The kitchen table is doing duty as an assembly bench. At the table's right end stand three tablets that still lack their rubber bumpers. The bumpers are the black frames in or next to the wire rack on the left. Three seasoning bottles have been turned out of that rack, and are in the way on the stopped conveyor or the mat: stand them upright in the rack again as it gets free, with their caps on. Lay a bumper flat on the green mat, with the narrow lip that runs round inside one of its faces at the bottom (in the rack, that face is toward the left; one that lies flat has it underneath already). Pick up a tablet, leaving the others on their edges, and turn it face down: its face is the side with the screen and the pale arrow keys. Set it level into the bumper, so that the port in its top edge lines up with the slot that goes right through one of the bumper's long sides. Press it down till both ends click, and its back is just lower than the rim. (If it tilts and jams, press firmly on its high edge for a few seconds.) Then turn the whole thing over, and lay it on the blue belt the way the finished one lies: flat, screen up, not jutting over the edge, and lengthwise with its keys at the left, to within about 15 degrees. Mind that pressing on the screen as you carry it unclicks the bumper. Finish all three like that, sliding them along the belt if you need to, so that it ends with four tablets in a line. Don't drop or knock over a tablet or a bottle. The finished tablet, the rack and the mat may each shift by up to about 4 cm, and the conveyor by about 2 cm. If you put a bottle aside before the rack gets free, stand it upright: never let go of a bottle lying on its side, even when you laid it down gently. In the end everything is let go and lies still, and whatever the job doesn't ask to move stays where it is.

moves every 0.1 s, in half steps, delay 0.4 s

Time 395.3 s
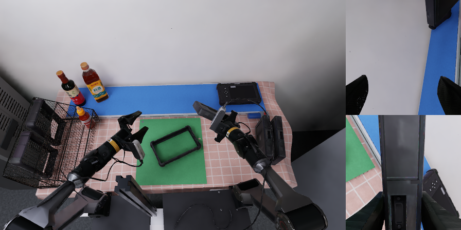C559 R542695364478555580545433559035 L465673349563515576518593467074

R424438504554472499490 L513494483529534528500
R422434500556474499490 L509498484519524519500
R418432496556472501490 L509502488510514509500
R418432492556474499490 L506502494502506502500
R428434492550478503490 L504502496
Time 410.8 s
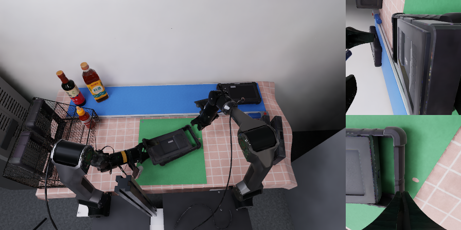C559 R526720362478597488587525543000 L473718338582536544467593486099

L447490473492492502500
L465494478486482501500
L479498489480472501500
L480502497474462501460
L480506503470458500460
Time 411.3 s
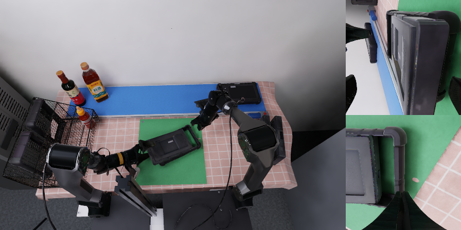C559 R526720362478597488587525543000 L468719335580540545465592482099

L482512505468456498460
L484514505468456498460
L486514505468456496460
L488512503468456496465
L490508503466456494480
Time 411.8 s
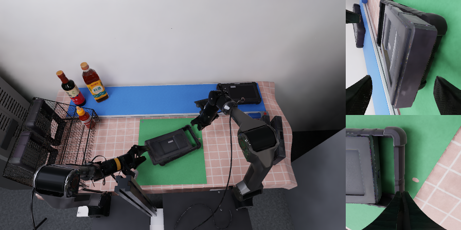C559 R526720362478597488587525543000 L464719332570549552467587463059

L492502506466458492500
L496496508468458490500
L500492506468460490500
L504490504466462490500
L504488502464464490500
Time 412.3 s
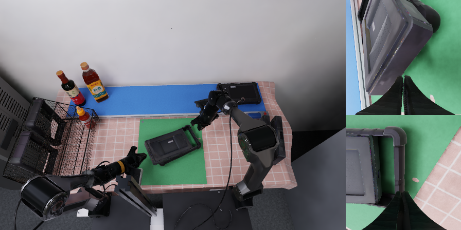C559 R526720362478597488587525543000 L461724332554562557480575437000

R488510497 L506486502462466490500
R476518495 L506486502463466488500
R468528494 L506484502463468486500
R464534496 L506484502461470484500
R468540500500504502500 L508486502461476482500
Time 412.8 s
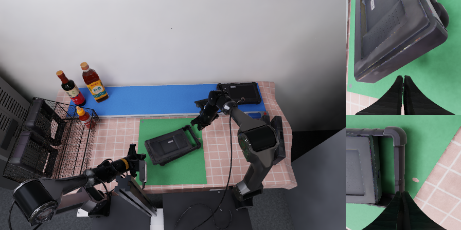C559 R526720362478597488587525543000 L460724332541575553500558418000

R470542500 L508488502461478480500
R476542501 L508494502465478480500
R480540501 L506498504469482484500
R484536501 L504496504475484487500
R488526503 L506494504485490489500
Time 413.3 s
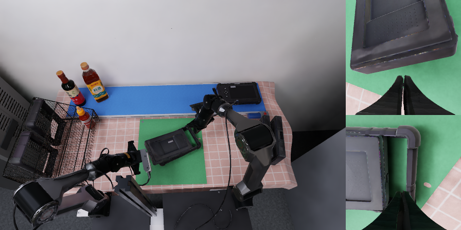C559 R520725359478596486586526544000 L460723332536584539524533408000

R492522504 L506494506489492489500
R494522504 L506494508489492489500
R492524504 L506494508487492489500
R492526504 L506494508485492489500
R492526502 L506494508485492489500
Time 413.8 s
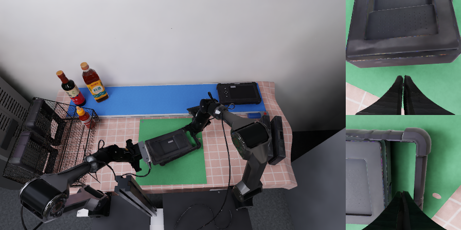C559 R517730358477596486586527543000 L460724332539588528536513408000

R494522502 L506494506490494491500
R496516504 L508492504496498494500
R498510506 L508492506
R498510506 L506492506
R498510504 L506492506
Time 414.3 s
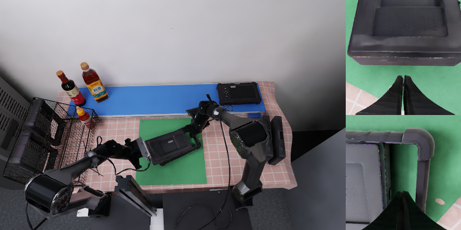C559 R516733358477596486586527543000 L459725333542588522543502410000

R498510506 L506492504
R498506504 L504496502
R498504502
hold
hold
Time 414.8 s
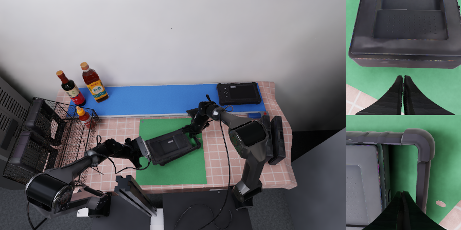C559 R516734358477596487587527542000 L460724333543588521543501410000

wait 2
R494502498 L506500502
R488504495 L514500505
R484506493 L518500507
R482508491 L520500509500498498500
R482502491500502502500 L515496511
R483496489498502504500 L511492515502496496500
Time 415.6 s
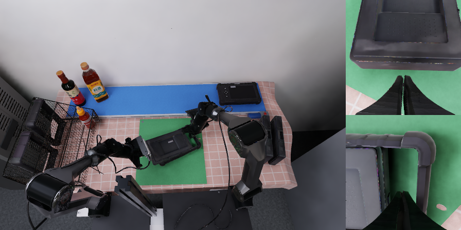C559 R516735358477596487586526543000 L460724334544587521543500410000

R481492489496502506500 L509488516504494496500
R475488485496502508500 L511486519506496496500
R469486482495502510500 L513482521506494494500
R463484480493502510500 L515478525508494494500
R463472480495500510500 L515478525508494492500
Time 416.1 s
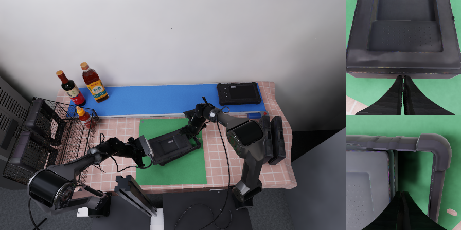C559 R513736357477596487586526543000 L463724334545587519542498409000

R463460480495500510500 L515476523508494492500
R463450480495500510500 L513474523508494492500
R463440478495500512500 L513474525508494492500
R463432478495498512500 L515472523510494493500
R463430478497498512500 L515470521510494493500
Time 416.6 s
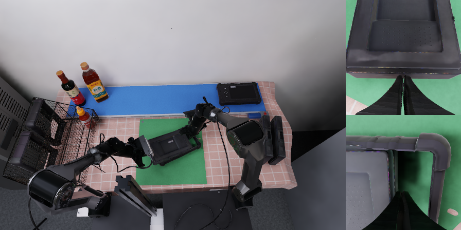C559 R513736357476596487587527542000 L463724334545587519542498409000

R475442483495498510500 L529470530510494493500
R487456487495498510500 L542468536512494493500
R494466494495498510500 L552466545512494493500
R500468496495496510500 L556464549514494493500
R496470494495494510500 L554464549514494491500
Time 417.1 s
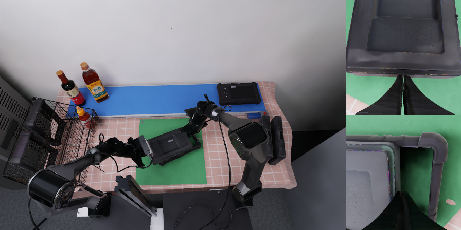C559 R513731357475596487587528541000 L463724334545587519543498410000

R492470492495494510500 L550464549514494491500
R487472487495494510500 L542464546514496493500
R481472485495494510500 L538464542514494491500
R475472481493494510500 L530472538514494491500
R469474478493494510500 L526482533514496493500
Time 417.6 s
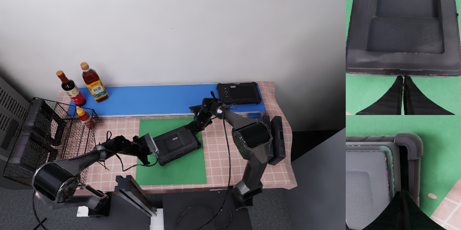C559 R519729360475596487588528539000 L469724336545587519543498410000

R467474478493494510500 L524486531514496493500
R465474476493494510500 L523490529512496493500
R465482474493494510500 L523488529512496493500
R465488474492494508500 L523488527512498493500
R465494474492496508500 L525486527512498493500
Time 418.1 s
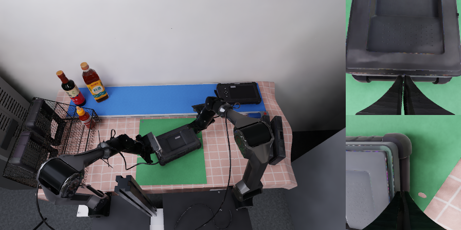C559 R522729361475596488587528540000 L471726338545587519543497410000

R465500474492496508500 L525486525512498493500
R473498479494496506500 L521484521510498493500
R479496481496496506500 L515482519510500495500
R485496483496496504500 L511484515508500496500
R489496487498496502500 L509488511506500498500
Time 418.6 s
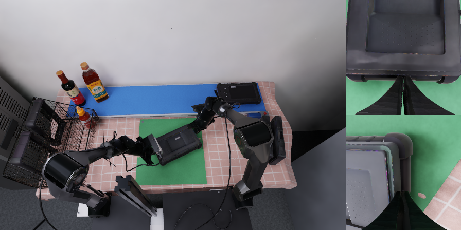C559 R522730362475596488587528540000 L471730338545587519543497410000

R494496492 L504492508
R500498496498496500500 L502494506504500500500
R506500498500496498500 L498498502
R512500503502498496500 L492504500502500502500
R512480503 L492484498
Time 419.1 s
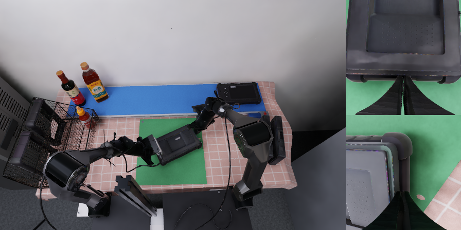C559 R522731362475596488587528541000 L471731338545587519543497410000

R510460501 L492464498
R500462498500514494540 L498466500500498506540
R492470496503532490540 L504478502498498508540
R488482493503544488540 L508490504497498510540
R488488493505548486540 L510492503497500510540
